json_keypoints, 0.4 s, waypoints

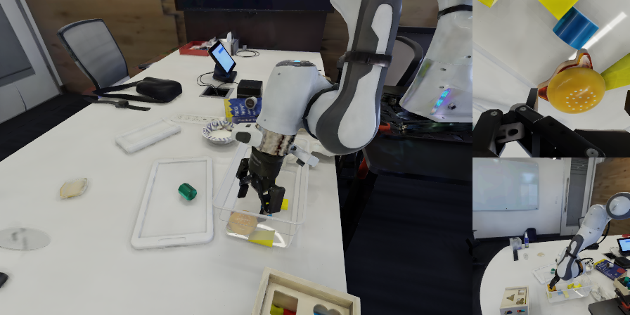R 465 387 53, 18 23 -96, -66 75 6, 88. Camera 415 783 510, 17 -78 -60, -98 -21 0
{"arm": {"points": [444.1, 359.5, 168.1, 500.7, 346.8, 50.1, 429.8, 427.9, 56.6]}}

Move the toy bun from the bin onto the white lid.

{"arm": {"points": [449.6, 367.5, 136.9, 506.9, 354.7, 19.1, 435.8, 435.8, 25.2]}}
